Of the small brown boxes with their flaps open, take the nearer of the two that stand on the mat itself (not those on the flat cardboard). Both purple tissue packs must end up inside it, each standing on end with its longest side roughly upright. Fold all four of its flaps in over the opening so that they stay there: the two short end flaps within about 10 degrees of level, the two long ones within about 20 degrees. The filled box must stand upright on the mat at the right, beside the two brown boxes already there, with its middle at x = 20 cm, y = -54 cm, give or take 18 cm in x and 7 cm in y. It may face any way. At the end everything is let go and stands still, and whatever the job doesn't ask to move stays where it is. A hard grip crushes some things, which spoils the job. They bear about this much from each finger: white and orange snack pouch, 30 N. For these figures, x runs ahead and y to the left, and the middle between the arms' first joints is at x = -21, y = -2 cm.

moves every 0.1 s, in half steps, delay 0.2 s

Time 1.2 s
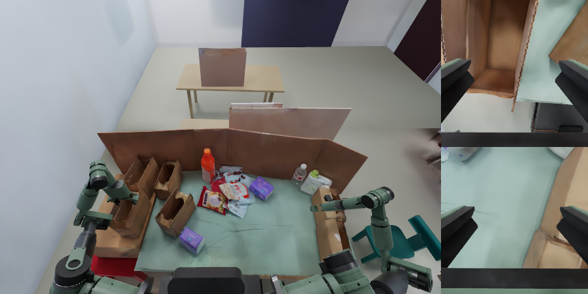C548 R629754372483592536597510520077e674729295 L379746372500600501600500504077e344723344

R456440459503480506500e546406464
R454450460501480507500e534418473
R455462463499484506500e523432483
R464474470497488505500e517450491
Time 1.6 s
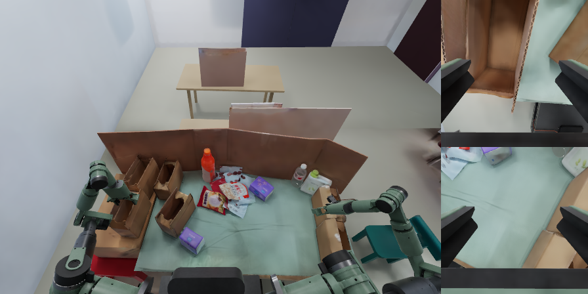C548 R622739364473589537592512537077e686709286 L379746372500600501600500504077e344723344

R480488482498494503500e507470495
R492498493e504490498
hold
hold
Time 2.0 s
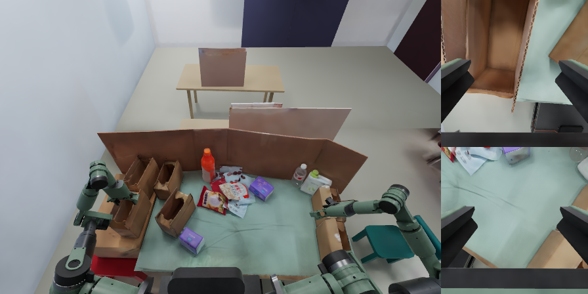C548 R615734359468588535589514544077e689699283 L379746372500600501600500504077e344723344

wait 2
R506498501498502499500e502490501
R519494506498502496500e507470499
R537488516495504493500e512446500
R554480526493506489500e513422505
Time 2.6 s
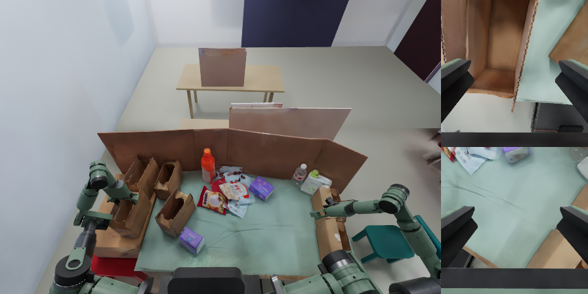C548 R616734359469589534589514543077e690696283 L379746372500600501600500504077e344723344

R565470535493506484500e510402510
R570462547492508482500e505384519
R568458559493506480500e495370534
R558454572492502477500e479362553
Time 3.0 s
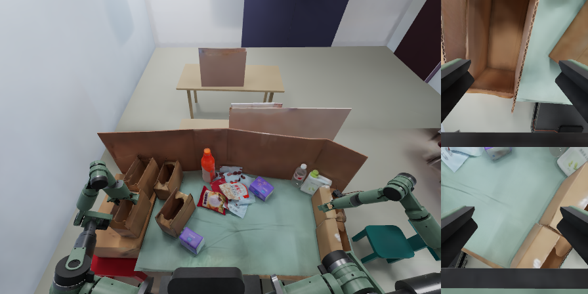C548 R630727367481593530592507538077e691675287 L379746372500600501600500504077e344723344

R539458584491500476500e464364576
R518460602492496477500e445372600
R493472613492492477500e428386615
R462494619491486479500e408410634
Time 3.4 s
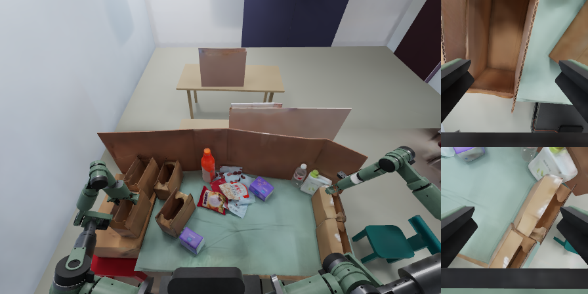C548 R639717386496597526592493538077e683649302 L379746372500600501600500504077e344723344

R435520622491484483500e396442643
R410546619491482488500e384474648
R386576608487480490500e375504647
R370602592487480495500e370532640
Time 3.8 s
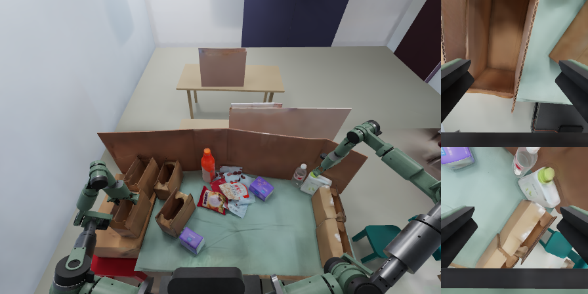C548 R626720411506598519586485549077e663635330 L379746372500600501600500504077e344723344

R361620571487480499500e375558622
R358632548486480501500e378576606
R363638526485482503500e386586587
R373634506486484504500e398588566
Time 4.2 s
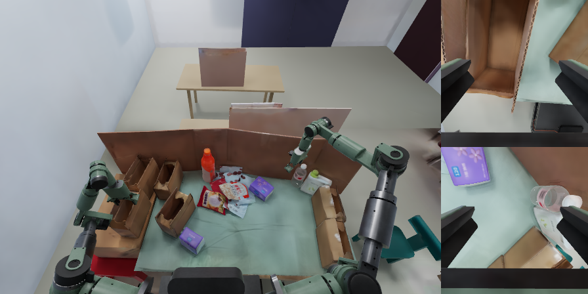C548 R597744427505599510577489563077e638644355 L379746372500600501600500504077e344723344

R389620492488488505500e416582547
R409600485490492506500e434570531
R434574486493494505500e452552519
R462542490495496502500e472532509
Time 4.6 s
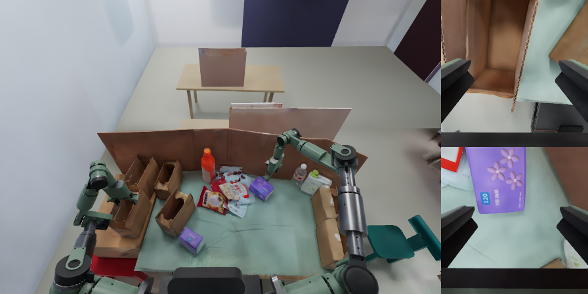C548 R576767428502600503571497570077e620658367 L379746372500600501600500504077e344723344

R487514495e491512504
hold
hold
hold
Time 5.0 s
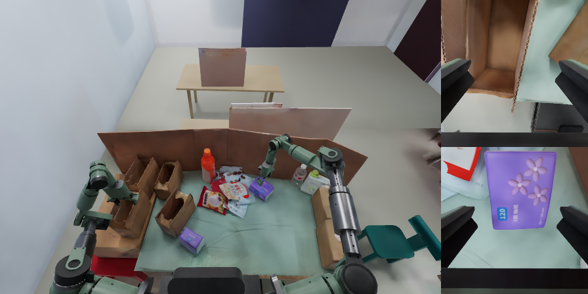C548 R568775426500600499570501572077e614665369 L379746372500600501600500504077e344723344

hold
R509510496500500500486
R514518492500500500486
R511514493500500500490
R512514491500500500489
R515518490500500500491
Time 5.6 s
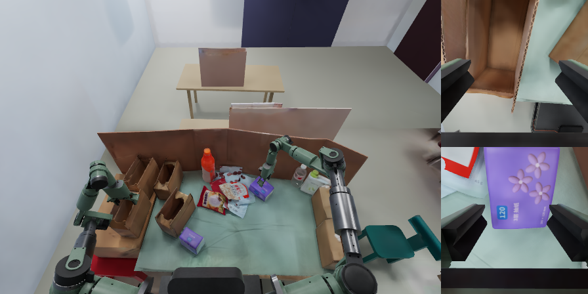C548 R569777425499600499569501572061e616666369 L379746372500600501600500504077e344723344

R513514494500500500492
R512514491500500500487
R515518490500500500489
R514514492500502500492
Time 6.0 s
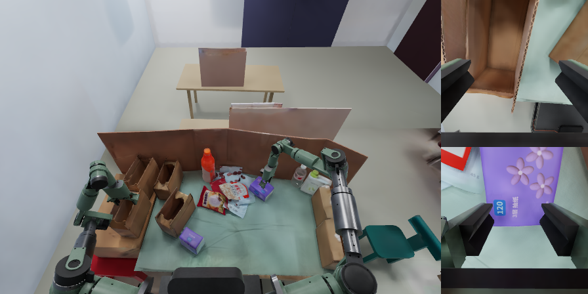C548 R571780423499600499569501572048e618667369 L379746372500600501600500504077e344723344

R512512491500502500488
R513516489500500500489
R511514493500500500492
R511514493500500500489
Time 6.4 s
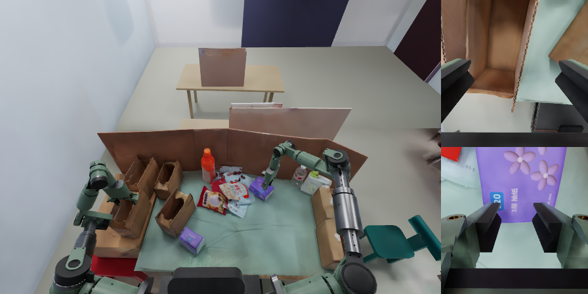C548 R574784421499600499569501572024e622668368 L379746372500600501600500504077e344723344

R515518490500500500490
R514514492500500500492
R512514491500500500488
R515518490500500500489
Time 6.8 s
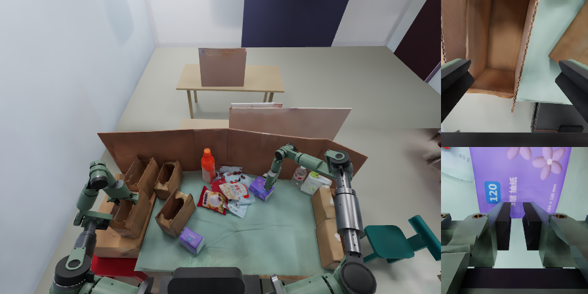C548 R577787419499600499569501572011e624669367 L379746372500600501600500504077e344723344

R511514493500500500495
R504514498
R501518498
R503518499
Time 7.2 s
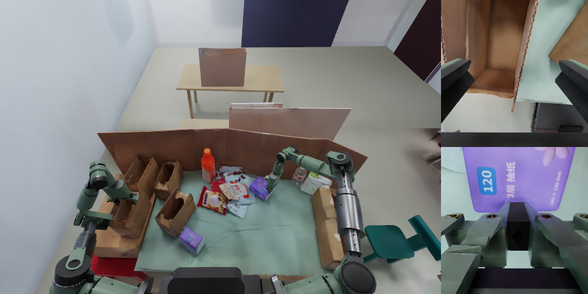C548 R579790417499600499569501572000e626670367 L379746372500600501600500504077e344723344

R503516499
R509508492504500505500
R516502484510500510500
R515500490508500507500
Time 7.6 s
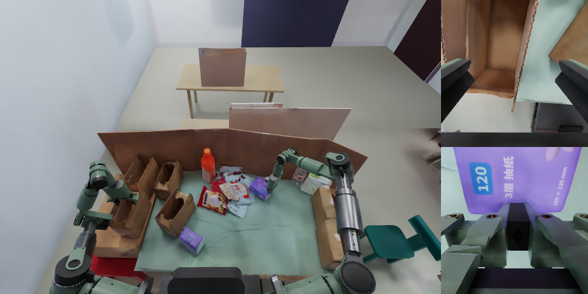C548 R580793417498600500569501572000e627671366 L379746372500600501600500504077e344723344

R518500492506500506500
R517504487508500509500
R521506484508502509500
R521506484508502509500
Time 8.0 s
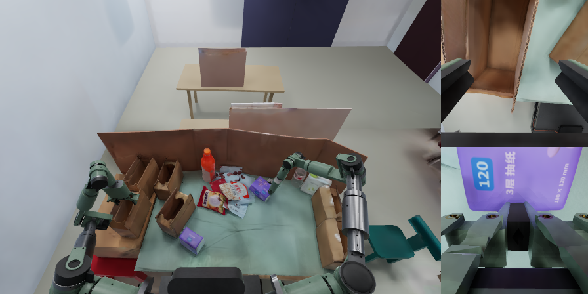C548 R581793415491599507569501573000e636669363 L379746372500600501600500504077e344723344

R518510485510500510500
R520516486510500510500
R517518487510500510500
R514522487510500510500
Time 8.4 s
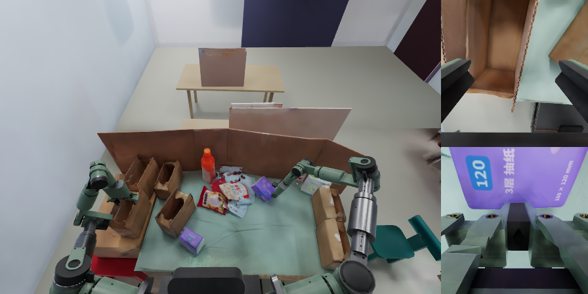C548 R585795411484598514569501573000e646668357 L379746372500600501600500504077e344723344

R514524492510502510500
R512524491510502510500
R508524493510500510500
R507524495510500510500
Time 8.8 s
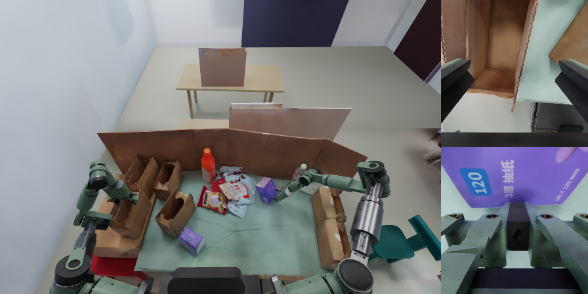C548 R588800409475594522569501572000e655671352 L379746372500600501600500504077e344723344

R513510489506500506500
R519498483
R518496485
R515496486
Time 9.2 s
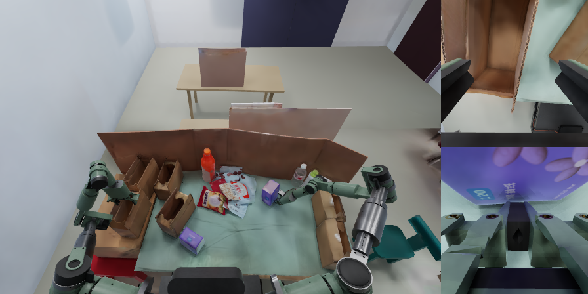C548 R591804406471592526569501572000e659673348 L379746372500600501600500504077e344723344

R513496489
R513488489500502500540
R514482487500502500540
R516480488500500500539
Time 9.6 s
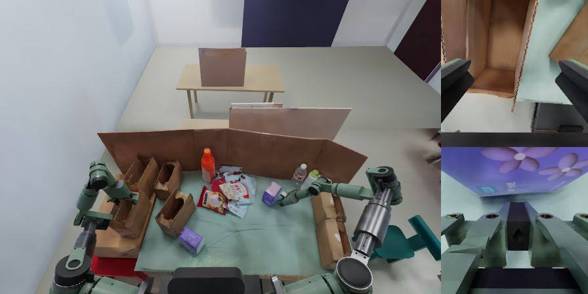C548 R594802403471592526569501572006e662671345 L379746372500600501600500504077e344723344

R510476494500500500540
R503472499500500500536
R500476500500500500526
R502488501500500500511
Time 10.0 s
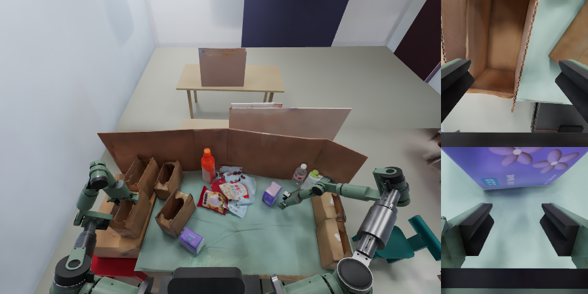C548 R596797402471592526569501572064e665668343 L379746372500600501600500504077e344723344

hold
hold
hold
R501472503e505484491
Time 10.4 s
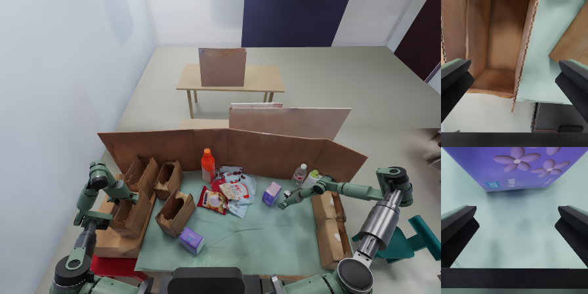C548 R596795402471592526569501572074e666665341 L379746372500600501600500504077e344723344

R502408505e519452471
R501366503e528436454
R499388502e523450460
R500452500e510480483
R499488502
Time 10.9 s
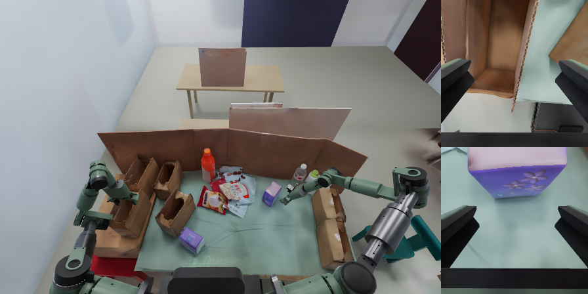C548 R596777402472592526569501572074e669658336 L379746372500600501600500504077e344723344

hold
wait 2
R495500502e497500505
R474502509498498499500e484502521
R450502515498496499500e466506540
